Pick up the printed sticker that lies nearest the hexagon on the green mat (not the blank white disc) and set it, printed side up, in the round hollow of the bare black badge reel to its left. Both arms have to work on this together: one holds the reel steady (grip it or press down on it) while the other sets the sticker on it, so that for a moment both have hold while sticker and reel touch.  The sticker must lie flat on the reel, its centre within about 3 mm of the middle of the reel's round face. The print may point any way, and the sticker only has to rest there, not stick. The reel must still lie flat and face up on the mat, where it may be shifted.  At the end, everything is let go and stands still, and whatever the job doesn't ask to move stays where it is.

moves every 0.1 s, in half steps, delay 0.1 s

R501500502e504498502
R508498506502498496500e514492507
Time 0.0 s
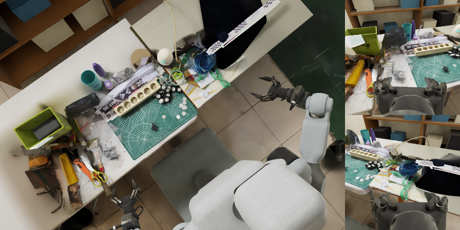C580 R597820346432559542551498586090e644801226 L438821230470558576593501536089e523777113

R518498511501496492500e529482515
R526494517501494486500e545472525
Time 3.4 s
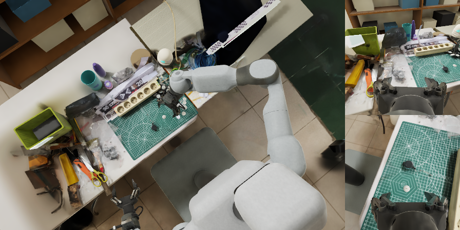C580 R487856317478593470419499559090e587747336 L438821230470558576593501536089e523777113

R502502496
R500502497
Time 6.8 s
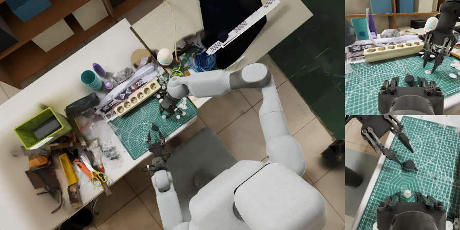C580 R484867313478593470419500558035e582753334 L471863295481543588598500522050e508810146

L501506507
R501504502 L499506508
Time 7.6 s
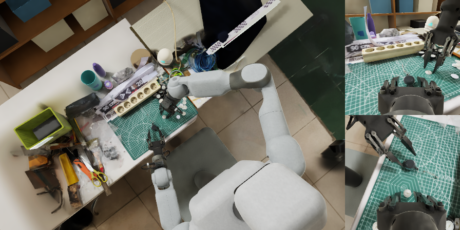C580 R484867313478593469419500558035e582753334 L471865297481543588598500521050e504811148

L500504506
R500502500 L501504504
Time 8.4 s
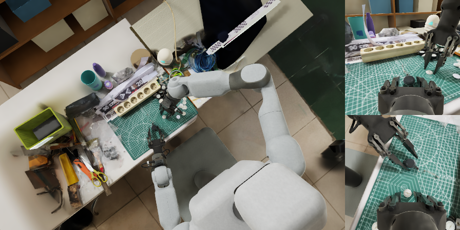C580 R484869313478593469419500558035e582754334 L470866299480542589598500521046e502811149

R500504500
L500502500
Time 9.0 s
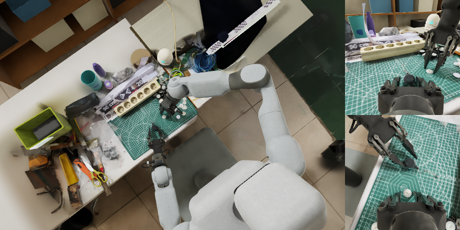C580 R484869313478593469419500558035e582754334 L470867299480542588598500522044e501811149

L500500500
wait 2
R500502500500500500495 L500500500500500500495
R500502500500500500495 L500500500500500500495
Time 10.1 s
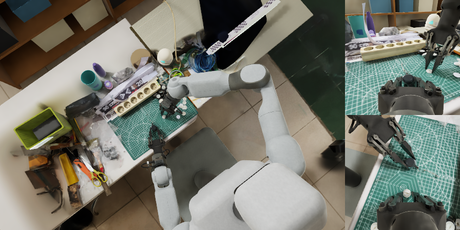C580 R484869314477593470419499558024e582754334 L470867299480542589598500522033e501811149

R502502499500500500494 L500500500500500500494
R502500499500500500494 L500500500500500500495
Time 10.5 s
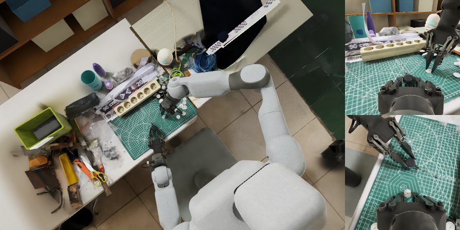C580 R484869313477593470419499558021e582754334 L470867299480542589598500522031e501811149

R501500502500500500507
hold
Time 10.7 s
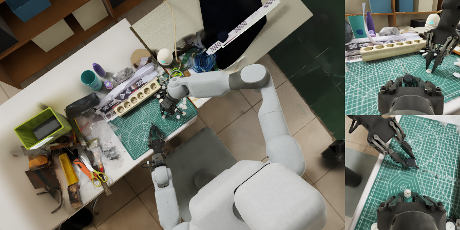C580 R484869313477593470419499558021e582754334 L470867299480542589598500522031e501811149

R495482494
R487464488
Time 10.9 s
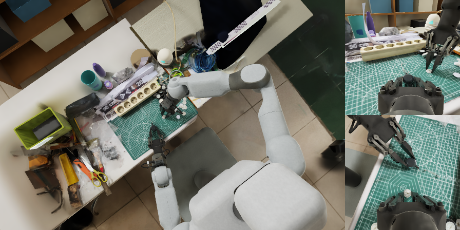C580 R484869313478593470419499558021e582754334 L470867299480542589598500522031e501811149

R466454473503500497500
R451454465506500498500
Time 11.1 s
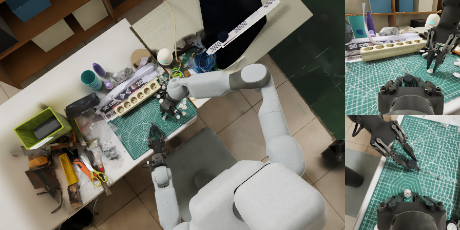C580 R484867312479593470419501559021e581753334 L470867299480542589598500522031e501811149

R445466452
R452478457503498500500
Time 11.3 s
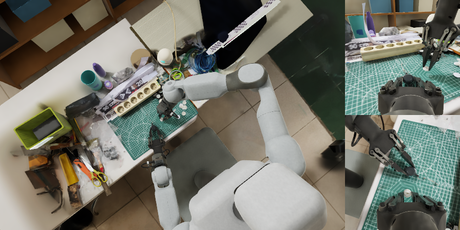C580 R480864308480594472419501559021e577752333 L470867299480542589598500522031e501811149

R461484467504498499500
R464488473
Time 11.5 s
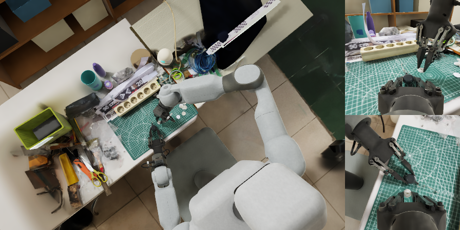C580 R477863304482594473419501559021e574752333 L470867299480542589598500522031e501811149

R467492481
R474496485503502500500e471486494
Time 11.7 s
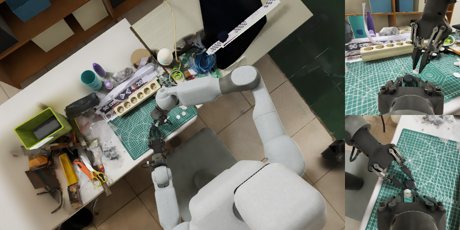C580 R474862301482595473418501558021e571752332 L470867299480542589598500522031e501811149

R478498487e472482495
R483496493
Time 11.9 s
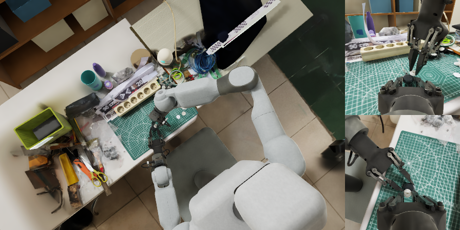C580 R473863300482595474419501559021e568751331 L470867299480542589598500522031e501811149

R486496499
R489498499
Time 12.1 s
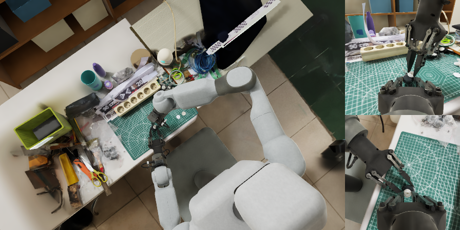C580 R472863299482595474419501558021e567750331 L470867299480542589598500522031e501811149

R489500499
R489504496e485490497
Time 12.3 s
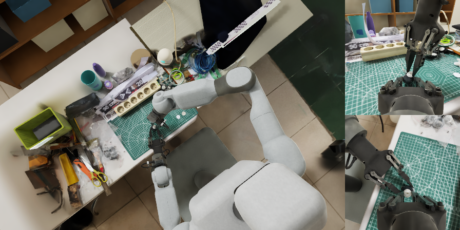C580 R471863299482595474419501559021e566750331 L470867299480542589598500522031e501811149

R489506496e483488496
R491500502
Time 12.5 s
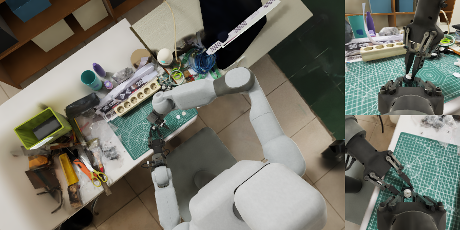C580 R471864298482595474419501559021e565750331 L470867299480542589598500522031e501811149

R493496504
R494494502
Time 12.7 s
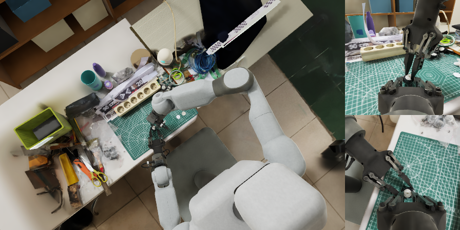C580 R471865298482595474419501559021e564750330 L470867299480542589598500522031e501811149

R494494502
R494494502
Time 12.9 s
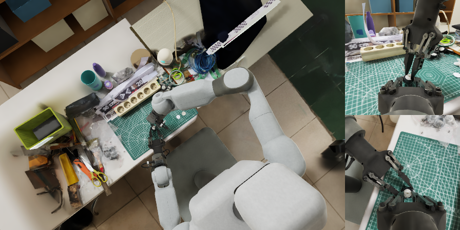C580 R470864298482595474419501559021e564749330 L470867299480542589598500522031e501811149

R496496501
R497498500
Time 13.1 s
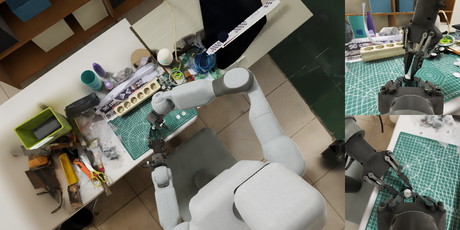C580 R470864298482595475419500559021e564749330 L470867299480542589598500522031e501811149

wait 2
R497502500
R498506501
R500508500
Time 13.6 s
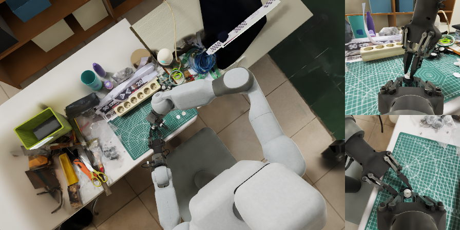C580 R470864298482595475419500559021e564749330 L470867299480542589598500522031e501811149

R502510499
R503508497
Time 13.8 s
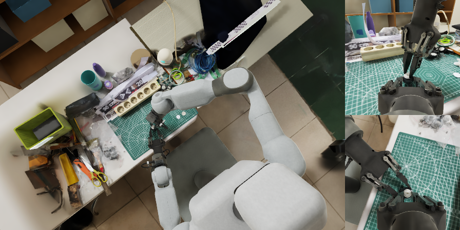C580 R469864298481595475419500559021e564749330 L470867299480542589598500522031e501811149

R503508497e492492499
R504508499e490490498
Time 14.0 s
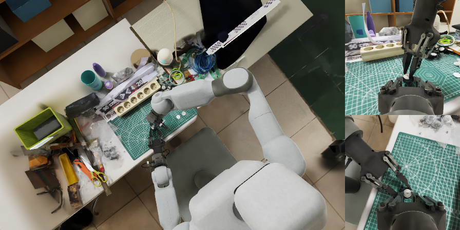C580 R469865298481595474419500559021e563749330 L470867299480542589598500522031e501811149

R503504503
R503502503
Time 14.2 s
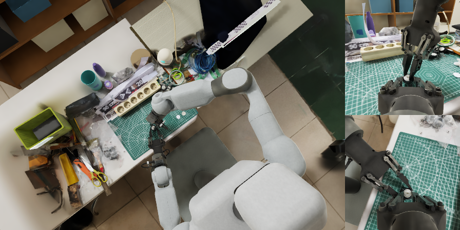C580 R469865298482595474419500559021e563748330 L470867299480542589598500522031e501811149

hold
hold
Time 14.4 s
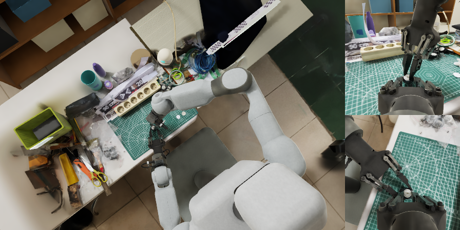C580 R469865298482595474419500559021e563748330 L470867299480542589598500522031e501811149

hold
R501502502502500499514
R501502502500500500506
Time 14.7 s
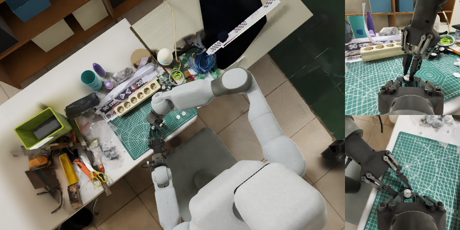C580 R470866298482595475419500559022e563748330 L470867299480542589598500522031e501811149

hold
hold
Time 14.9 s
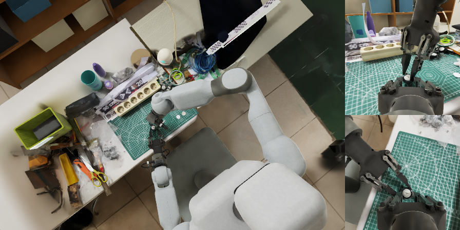C580 R469865298481595475419500559028e563748330 L470867299480542589598500522031e501811149

hold
hold
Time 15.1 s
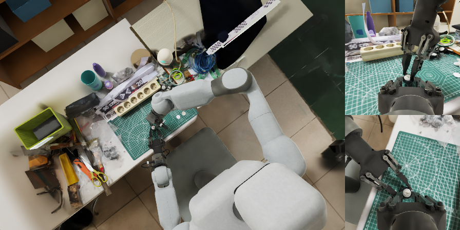C580 R469866298481595475419500559027e563748330 L470867299480542589598500522031e501811149

hold
R502498499
R502496499
R502490499500500500506 L500500500500500500516
R499484498500500500506 L500500500500500500516
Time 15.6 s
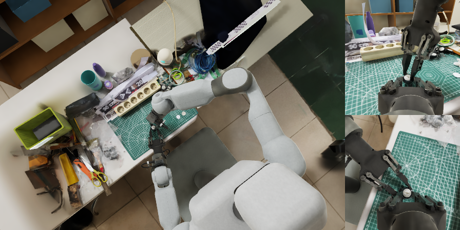C580 R470865298482595475419500559027e563748330 L470867299480542589598500522033e501811149

R498468501500498500513 L501494489500500500521
R498452507500500500510e501460507 L504488478500500500512
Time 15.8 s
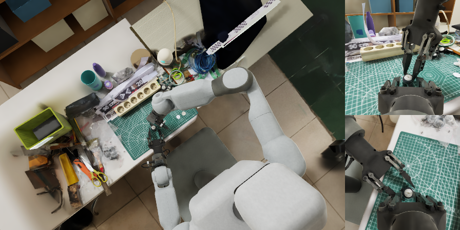C580 R471864298482595474419501558033e563747330 L470867299480542589598500522046e502811149

R502440517501500502506e509448511 L510478462500500500507
R508438528 L512470455
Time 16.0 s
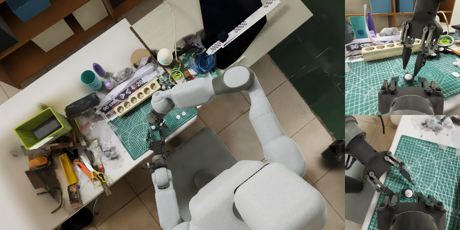C580 R471860298483595473419501558040e564744331 L471866296480542589598500522054e502810146

R517440535 L510460454
R521444540 L510452457
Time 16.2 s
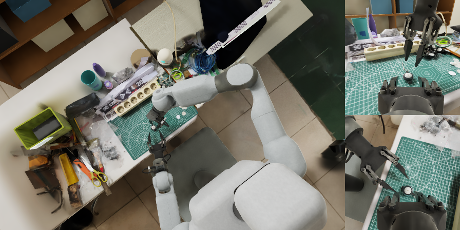C580 R472854300483595474418501558040e566739332 L472863292480542588598500522055e503807142

R515464532 L508460472
R504480520e505470503 L505474488
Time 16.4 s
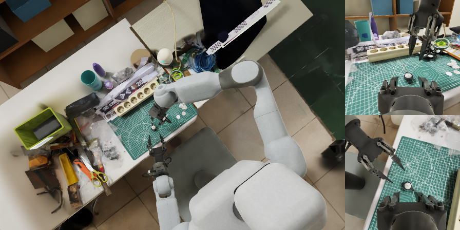C580 R474850304482595474419501558040e569736333 L472859288480542588598500522055e503805138

R502490509e496474498 L502484493
R499492508 L502488493
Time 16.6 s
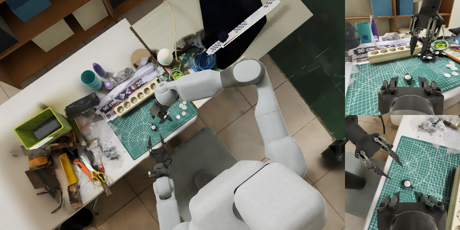C580 R475849305482595474419501558040e570734334 L473857287480542589598500522055e503804136

R498492507 L503490495
R498492504 L502490496
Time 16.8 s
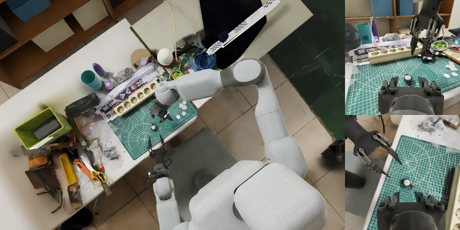C580 R475848306482595474419501558040e569733334 L473855287480542589598500522055e503803136

R500492506 L502490496
R500492506 L500492494
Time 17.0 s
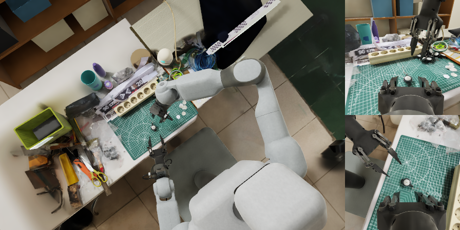C580 R475848306482595474419501558040e570732334 L473855286480542589598500522055e503803135

R498494504e496482498 L502496496
R497494503e493482498
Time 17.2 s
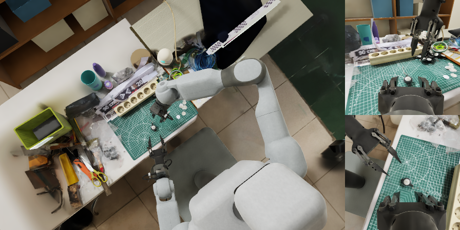C580 R476848306482595474419501558040e570732334 L473854286480542589598500522055e503803135

R497496503
R496496501
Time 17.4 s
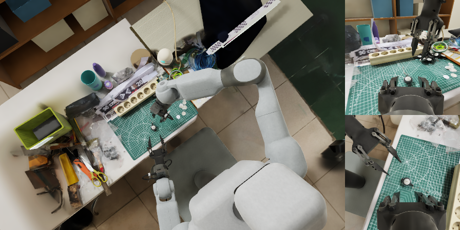C580 R476848306482595474419501558040e569730334 L473854286480542589598500522055e503803135

R497496500
R497496500
R497496500
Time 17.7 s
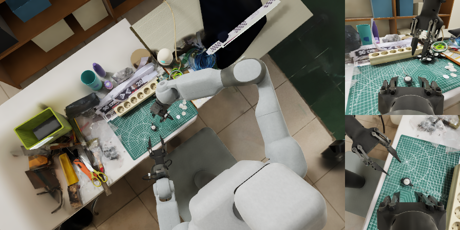C580 R476847306482595474419500558040e569730334 L473854286480542589598500522055e503803135

hold
hold
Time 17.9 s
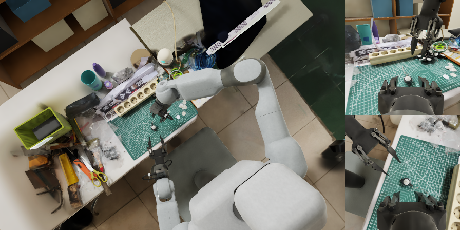C580 R476847306482595474419500558040e569730334 L473854286480542589598500522055e503803135

hold
hold
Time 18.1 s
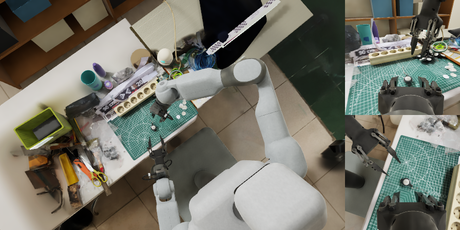C580 R475847306482595474419500558040e569730334 L473854286480542589598500522055e503803135

hold
hold
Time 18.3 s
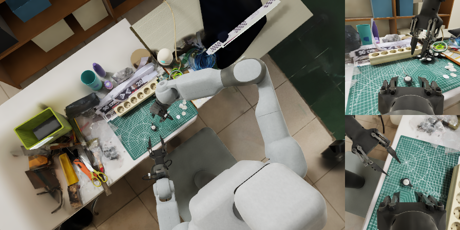C580 R475847306482595474419500558040e569730334 L473854286480542589598500522055e503803135

hold
hold
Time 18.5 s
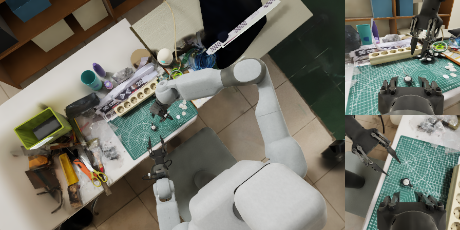C580 R475847306482595474419500558040e569730334 L473854286480542589598500522055e503803135

hold
hold
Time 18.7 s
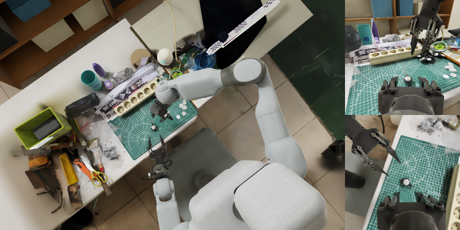C580 R475847306482595474419500558040e569730334 L473854286480542589598500522055e503803135

hold
hold
